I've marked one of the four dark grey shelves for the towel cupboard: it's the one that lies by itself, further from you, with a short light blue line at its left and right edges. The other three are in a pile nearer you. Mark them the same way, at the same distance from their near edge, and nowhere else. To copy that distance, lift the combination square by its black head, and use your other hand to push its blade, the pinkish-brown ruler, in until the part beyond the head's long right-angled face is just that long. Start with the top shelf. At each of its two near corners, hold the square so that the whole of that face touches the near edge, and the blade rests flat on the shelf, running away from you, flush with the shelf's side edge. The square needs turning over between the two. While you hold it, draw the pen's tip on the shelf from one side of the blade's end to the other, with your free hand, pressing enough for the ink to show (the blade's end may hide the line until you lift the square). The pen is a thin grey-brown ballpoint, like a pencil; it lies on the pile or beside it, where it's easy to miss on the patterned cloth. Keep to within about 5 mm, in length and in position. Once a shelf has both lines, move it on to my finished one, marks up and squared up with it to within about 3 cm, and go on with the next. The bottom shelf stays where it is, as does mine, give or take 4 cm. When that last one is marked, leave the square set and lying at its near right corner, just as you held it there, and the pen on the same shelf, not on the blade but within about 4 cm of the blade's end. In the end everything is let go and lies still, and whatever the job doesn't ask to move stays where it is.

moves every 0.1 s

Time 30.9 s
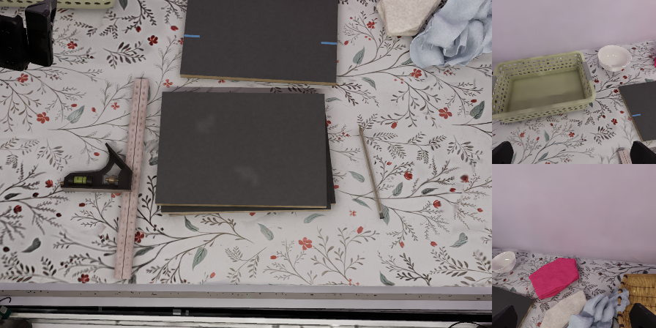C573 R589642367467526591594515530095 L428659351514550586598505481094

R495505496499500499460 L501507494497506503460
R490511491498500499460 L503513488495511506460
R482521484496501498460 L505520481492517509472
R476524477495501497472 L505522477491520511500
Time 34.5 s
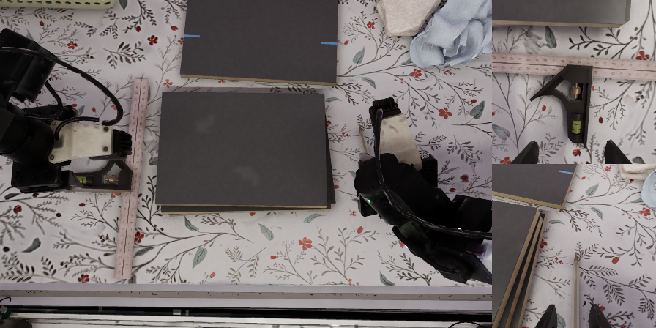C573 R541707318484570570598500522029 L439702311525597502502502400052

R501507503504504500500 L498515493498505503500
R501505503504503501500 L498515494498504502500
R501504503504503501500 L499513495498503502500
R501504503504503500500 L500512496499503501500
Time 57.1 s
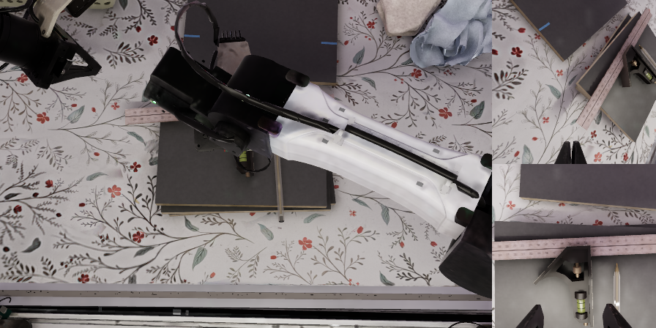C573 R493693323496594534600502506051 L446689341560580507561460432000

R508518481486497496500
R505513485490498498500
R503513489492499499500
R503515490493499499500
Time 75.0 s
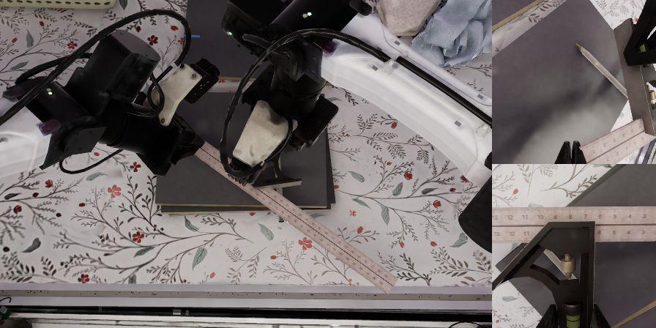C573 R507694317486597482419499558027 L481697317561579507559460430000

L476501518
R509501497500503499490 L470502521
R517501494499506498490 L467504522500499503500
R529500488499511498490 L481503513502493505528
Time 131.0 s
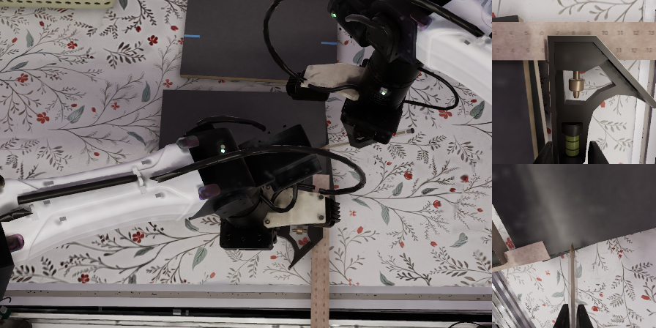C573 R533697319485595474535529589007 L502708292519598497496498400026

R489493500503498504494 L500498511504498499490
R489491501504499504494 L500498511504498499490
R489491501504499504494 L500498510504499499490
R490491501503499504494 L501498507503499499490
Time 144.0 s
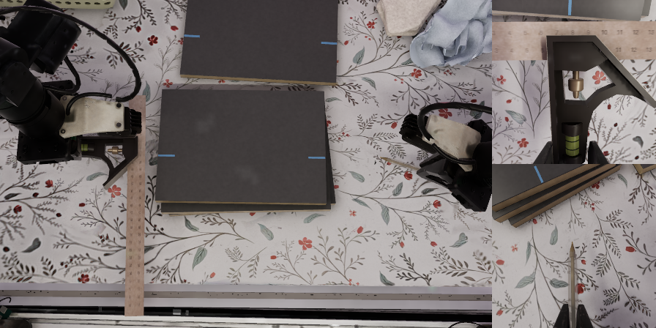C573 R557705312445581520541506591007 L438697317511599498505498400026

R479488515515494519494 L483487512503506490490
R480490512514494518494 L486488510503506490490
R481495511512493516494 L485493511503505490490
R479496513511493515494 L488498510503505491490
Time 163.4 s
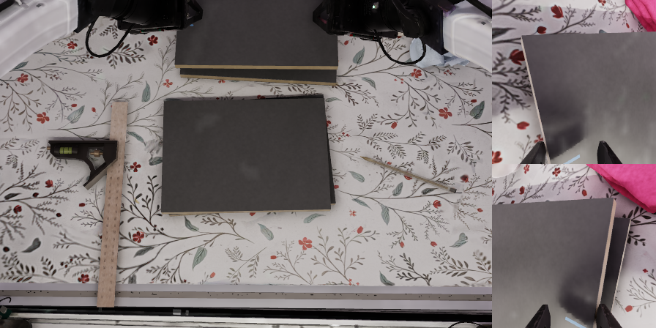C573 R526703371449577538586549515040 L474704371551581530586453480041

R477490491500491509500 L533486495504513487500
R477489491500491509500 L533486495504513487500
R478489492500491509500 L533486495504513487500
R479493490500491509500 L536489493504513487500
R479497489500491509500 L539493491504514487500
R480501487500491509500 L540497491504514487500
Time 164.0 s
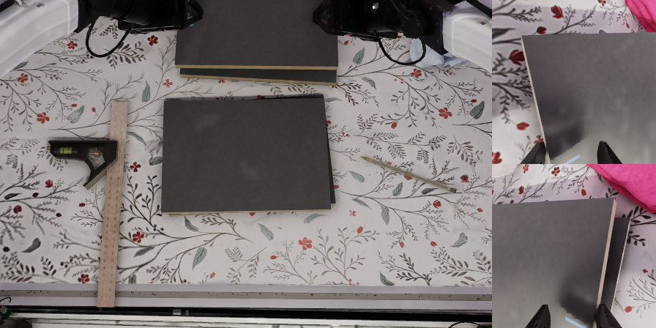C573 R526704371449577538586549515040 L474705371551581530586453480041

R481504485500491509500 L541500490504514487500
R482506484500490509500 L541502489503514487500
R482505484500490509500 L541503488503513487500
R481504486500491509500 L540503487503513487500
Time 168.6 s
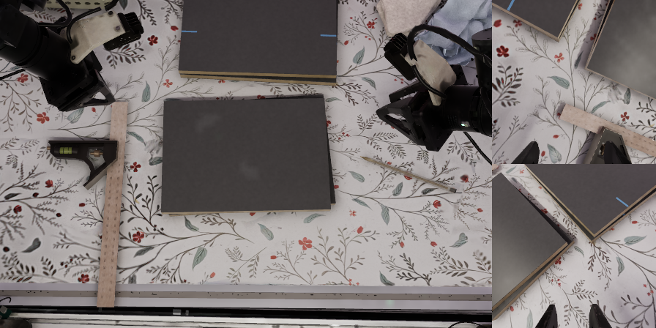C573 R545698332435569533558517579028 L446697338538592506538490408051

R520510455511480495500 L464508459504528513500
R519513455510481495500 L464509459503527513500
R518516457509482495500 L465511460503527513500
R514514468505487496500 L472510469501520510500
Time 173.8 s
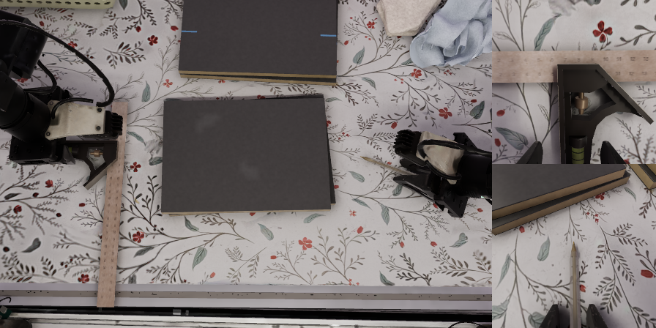C573 R552717315431567526536500593024 L432714323523597501499501400046

R501502501 L498508494
R501502501 L499506495
R501502500 L500503498
R501502500
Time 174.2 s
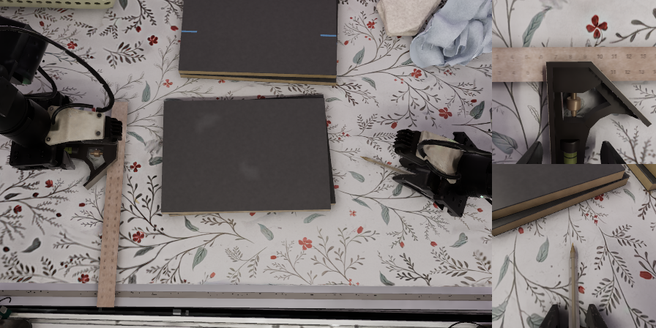C573 R552717315431567527535500594024 L432715321522597500500500400046

R501502500
R502502500
R501502500
R501502500
R501502500
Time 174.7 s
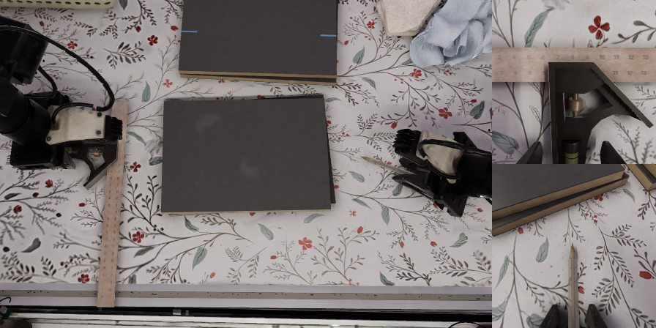C573 R552717315431567527536500593024 L432715321523597500500500400046

R501502499
R501502499
R501502499
R501502499
R501502499
R501502499
R501502499
R501502499
R501502499
R501502499499500499476 L499500499500499500460
R501502499499500499476 L499500499500499500460
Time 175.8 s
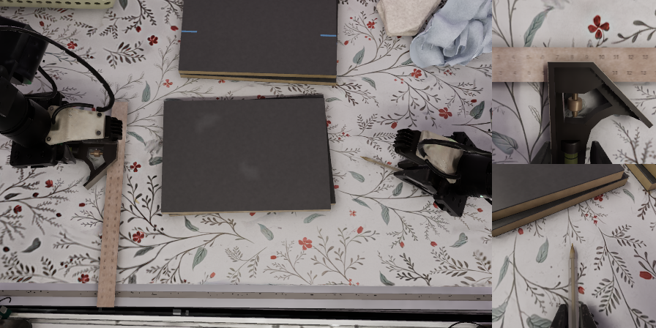C573 R552717315430567527536500593009 L432715321522597500500500400028

R501501499500500499489 L499500499500500500471
R502502499500500499494 L500500499500500500474
R502502499500500499494 L500500499500500500474
R502502500500500499494 L500500499500500500474
R501495499 L499488500
R501489499 L498477500
R501482499 L497464500
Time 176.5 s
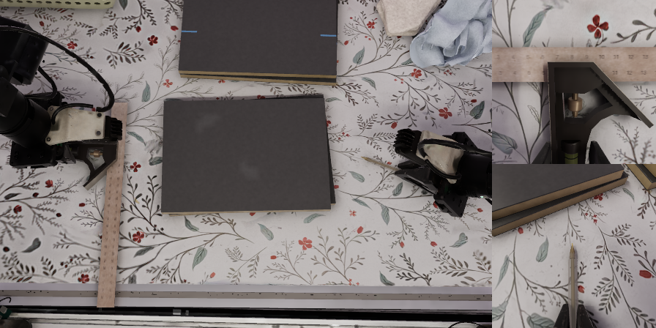C573 R553717315431568527536500593007 L432715321522598499500499400027

R500475499 L497451501
R496468501500498500494 L502443505503500498490
R492461504501497501494 L507441506505501497490
R487459509500496499494 L518454501505501497490
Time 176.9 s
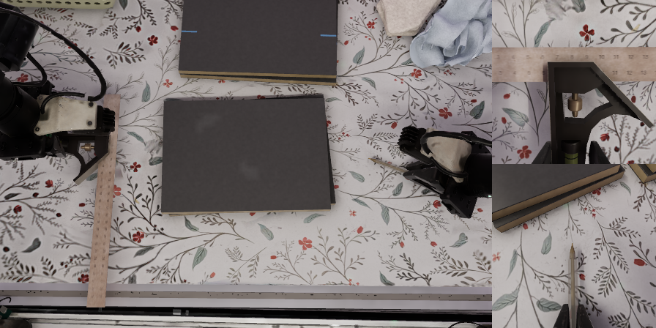C573 R555713314435572526538502592007 L431704321521598499501499400027

R483461508497495496494 L528467493503501497490
R481468505495494495494 L539477488503500496490
R483474503494495495494 L547480487503500495490
R486481500493496495494 L548480491505498494490
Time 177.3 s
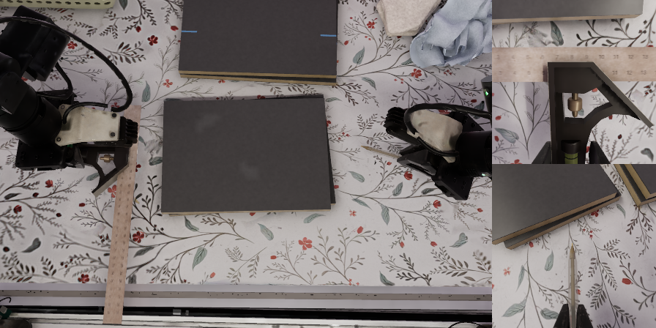C573 R551706316440577520535503594007 L441702315520598495498496400027

R487485500492496495494 L548480492505497494490
R486483501493497495494 L550480494506497493490
R485481503494497496494 L552481496507497492490
R487482502496497499494 L542481503507497492490
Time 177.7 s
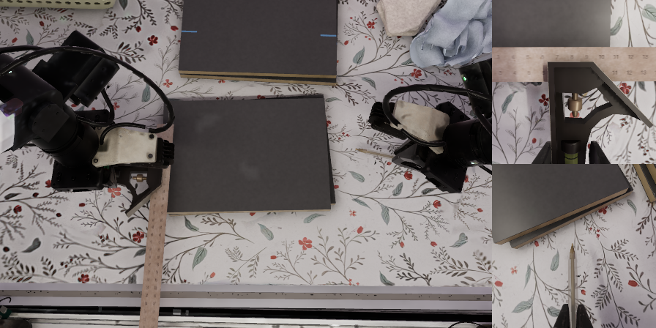C573 R549705316447584512533507594007 L452702308520598495497495400027

R487482503496497499494 L544481504507497492490
R487482503495498498494 L547481504507497492490
R484480504495497497494 L555482502507497492490
R485480504497497499494 L548482503507498492490
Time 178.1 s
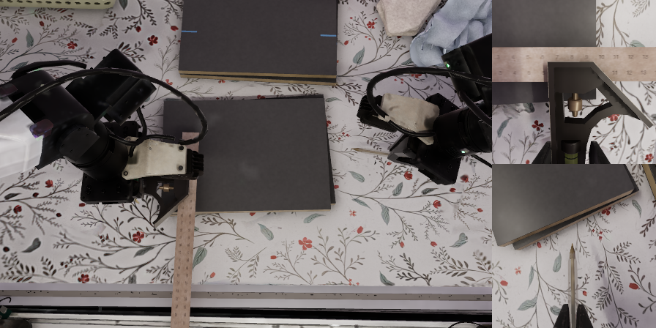C573 R547703317452588507532510594007 L462702304521598496498497400027

R486481502496498499494 L549482503506498491490
R486482501495498499494 L550482503506497491490
R483480503495497498494 L557481501507498490490
R485481503497497500494 L551481502507499490490
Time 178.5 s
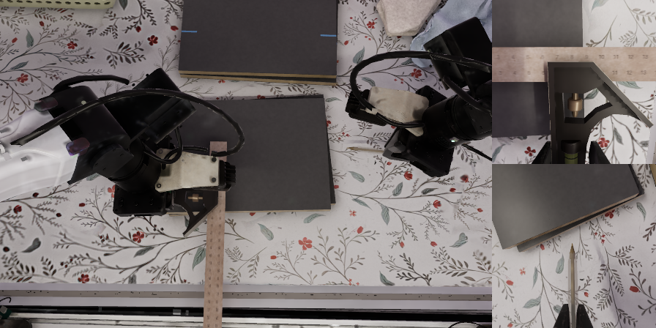C573 R545702317458591501531513594007 L472702301521598497498498400027

R486481502496498499494 L552480500506499490490
R487481501495498498494 L553480501506498490490
R484480502494498497494 L560479500506498490490
R485482501496498499494 L551480500506499490490
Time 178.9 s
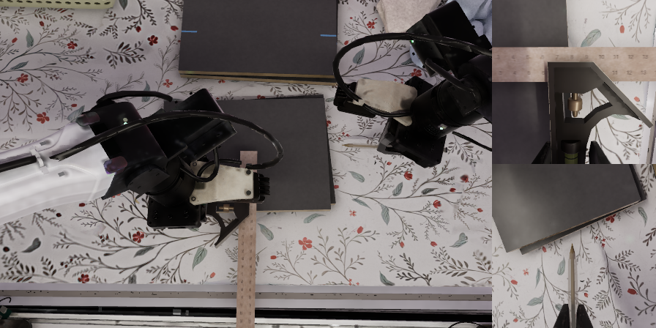C573 R543700319463593497530515594007 L482703298522598498498499400027

R487482499495498499494 L552479498505499489490
R487482498494498498494 L553478499505498489490
R484480501494498497494 L561478497506498489490
R486482500495498499494 L552478498505499489490
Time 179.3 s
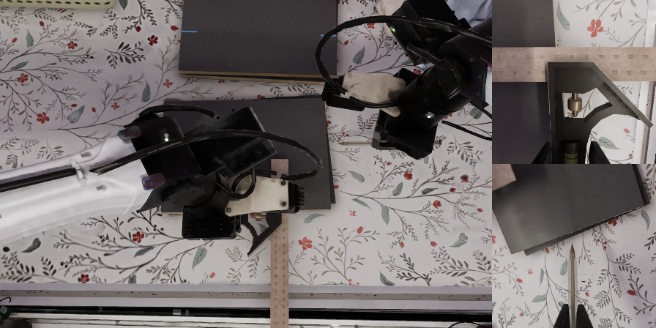C573 R540698319469595491529518594007 L493703294523597500498500400027

R487482498494498497494 L551480495504499489490
R487480498492498496494 L551480496504498490490
R485480499494498497494 L549479500505498490490
R484481497492498496494 L543486501504499491490
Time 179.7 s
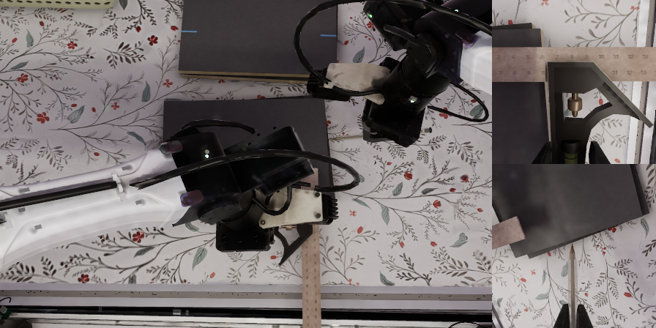C573 R537696321476596486529521593007 L503704292524597501499501400027

R486483494490498494494 L533493499503499494490
R485486495491498495494 L525498506502498495490
R487491493492498496494 L521499510502498496490
R492493489493499498494 L518495511502498495490
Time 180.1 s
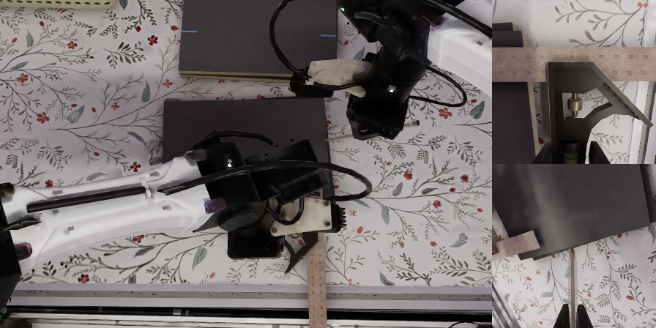C573 R535697321484596479528525593007 L504710291520598499500499400027

R492493491496500500494 L518490512503499494490
R491494494 L519487511503499493490
R489496496499500503494 L518489510503499494490
R489498496499500503494 L517491510503499494490
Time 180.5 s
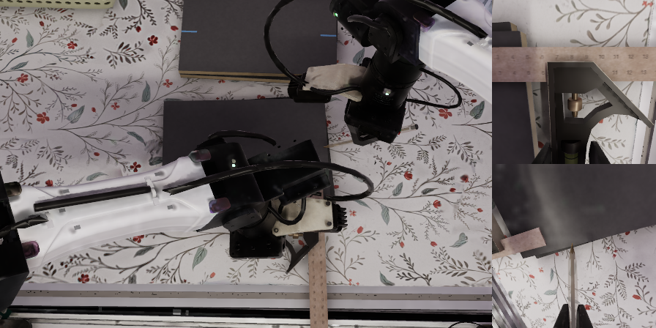C573 R534697320486596477529526592007 L505711291519598499500499400027

R489501496499500504494 L516493510502499495490
R489502496499500504494 L514495510502499495490
R489501495499500504494 L514496510502499495490
R490499496499500504494 L513496510502499496490
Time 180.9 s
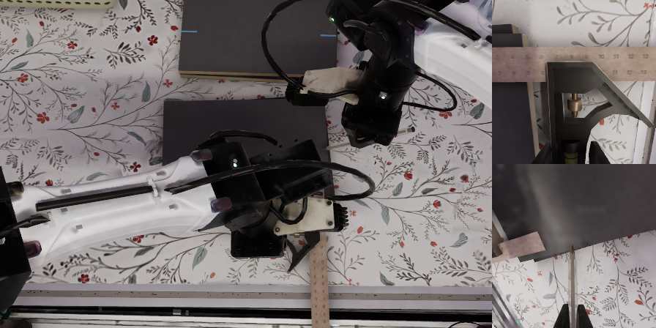C573 R534699320487596477529526592007 L505711291519598499500499400027

R490497496499500504494 L513496510502499496490
R491496496499500504494 L513496510502499495490
R492495496499500504494 L513495510502499495490
R492495495499500504494 L513495509502499496490
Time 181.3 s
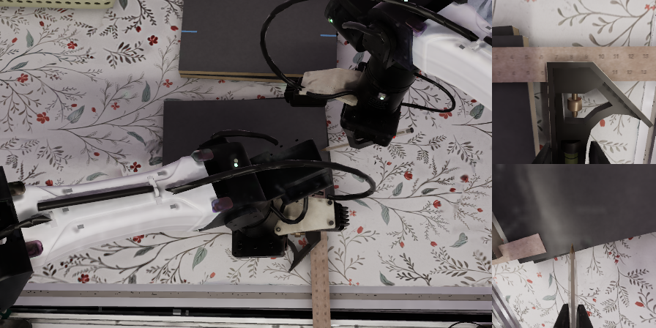C573 R534700320487596477529526592007 L506711291520598499500499400027

R492495495499500504494 L512495509502499496490
R492495496499500504494 L510494508502499496490
R493494497499500504494 L506494506501499497490
R495494498499501503494 L504494504501499497490
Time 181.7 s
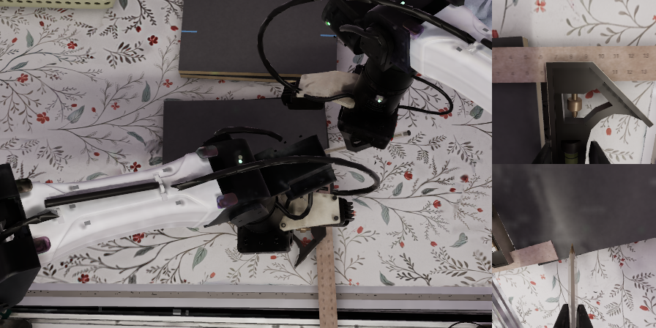C573 R532700319485596476528528592007 L507712293521598500501500400027

R497495499 L504494502
R498495500 L504494501
R498495501 L503494499
R499496501 L503495499
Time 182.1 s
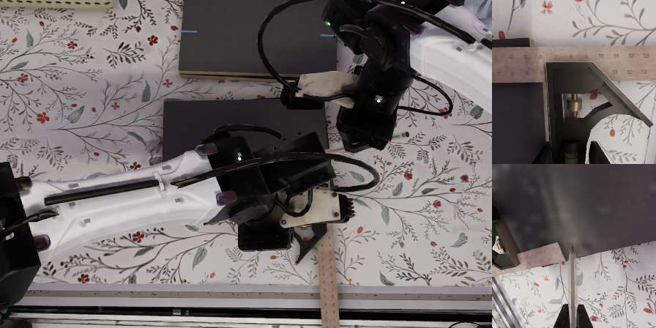C573 R532700318484595475529529591007 L508712294522598501502500400027

R499496502 L503495499
R499496502 L502495499
R499496502 L502495499
R499496502 L502495499
R499496502 L501495499
R499496502 L501495499
R499496502 L501495499
R499497502 L501496499
R499497502 L501496500
L501496500
L501496500
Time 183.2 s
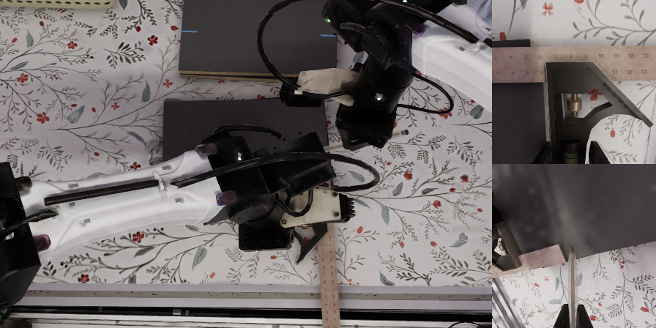C573 R531699319483596476528528592007 L508712294522598501502500400027

L501496500
L501496500
L501496500
L500497500
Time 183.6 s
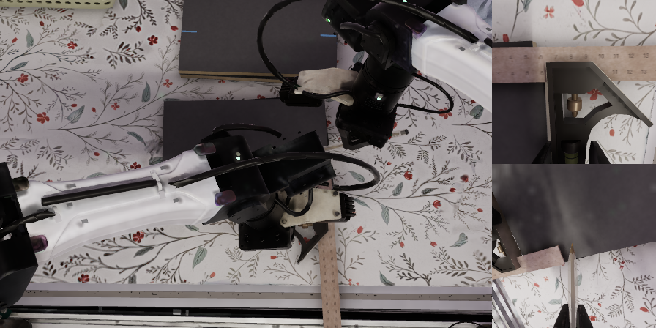C573 R531698319483596476528528592007 L508711294523597501502501400027

hold
hold
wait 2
L500500499499501501490
L501499499499502502490
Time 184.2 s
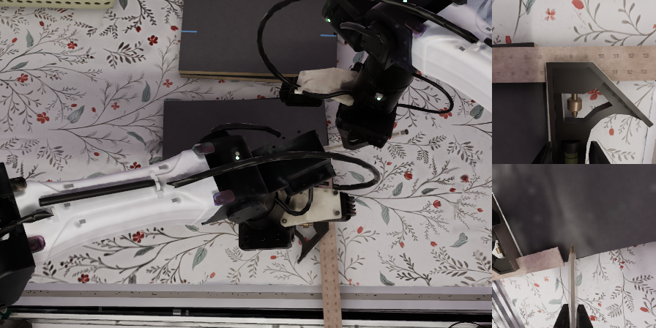C573 R531698319483596476528528592007 L508710294523597501502501400027

L501498498498503503490
L500500497498504504490
L496506495497503506490
L493513494497503507490
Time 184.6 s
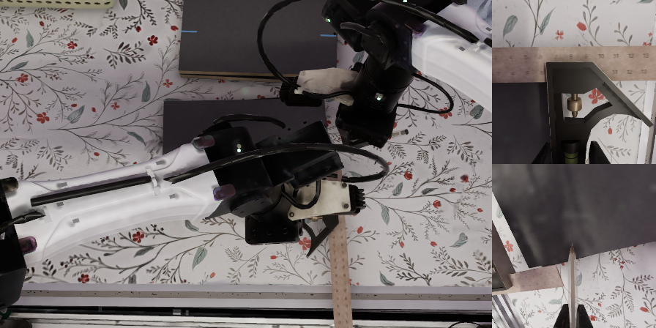C573 R531698319483596476528528592007 L511705295525597502502502400027

L491517494497503507490
L492519495497503506490
L493519495497503506490
L493518495497503506490
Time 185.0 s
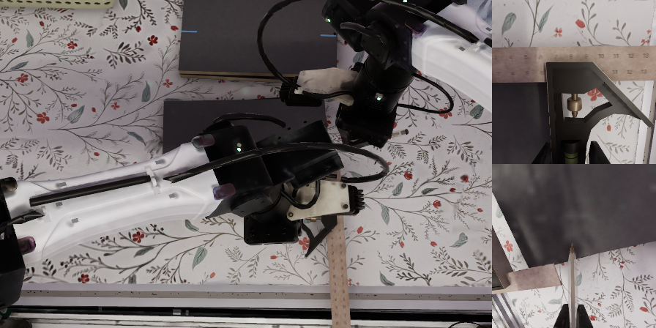C573 R531698319483596476528528592007 L510705295524597502502501400027

L494518495497503506490
L495516496497502505490
L497509497498501502490
hold
